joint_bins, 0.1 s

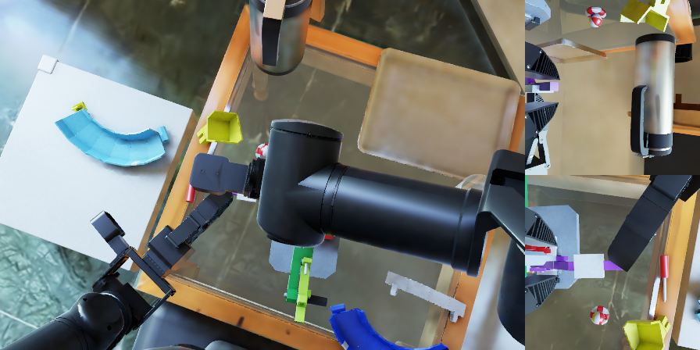R joints -63 -5 107 -86 -38 66 19, 307 38 161, 0 5 -100, 99 15 1, 31. L joints 13 17 -33 -57 100 -4 -57, 289 121 150, 90 -44 -1, 0 -1 100, 24. Camera 172 16 1086, 18 6 -98, 31 -95 0

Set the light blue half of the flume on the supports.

128 128 128 127 128 128 128 85 128 128 128 128 128 128 128 70
